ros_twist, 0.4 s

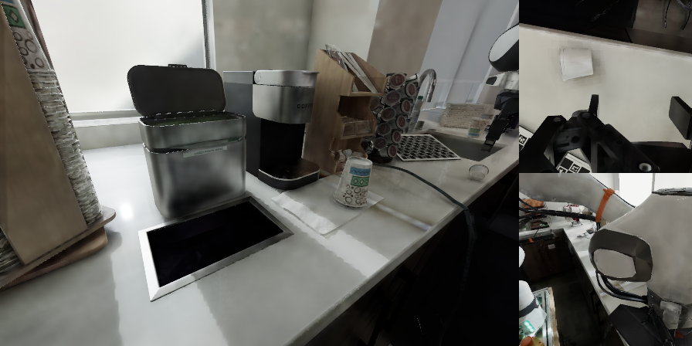R 375 -469 134, 5 -9 -99, -10 99 -10, 70. Camera 265 487 313, 74 -53 -42, -57 -82 3

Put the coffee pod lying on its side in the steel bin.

twist: {linear: {x: -0.018, y: -0.067, z: -0.027}, angular: {x: -0.01, y: 0.07, z: 0.00}}
gripper: {position: 0.070}
